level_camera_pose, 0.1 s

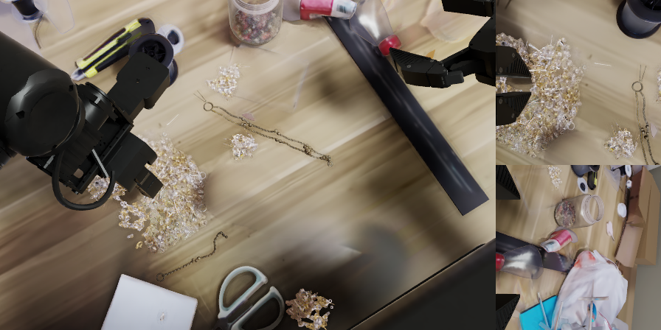R 223 649 374, -58 62 53, 68 1 73, 108. L -157 738 175, 0 100 1, 82 0 -57, 19. Camera 779, 0 97 26, 100 0 0
R556662343442562553568501573108 L461684294500600501582500443019

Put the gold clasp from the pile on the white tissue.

L462685295500600501582500443019
